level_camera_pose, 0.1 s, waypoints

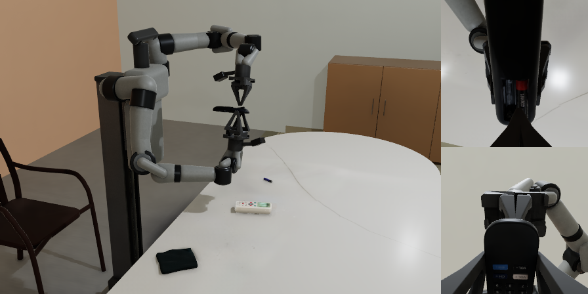R 68 491 1698, 11 -97 22, 44 25 86, 42. L 73 452 1711, -7 96 -25, 43 26 87, 0. Camera 822, 0 34 94, 100 0 0
R517623675511403522544525586042 L518613678493596475543526587000

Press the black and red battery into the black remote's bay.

R517623675512403522544525586028 L519613678493596474542527587000
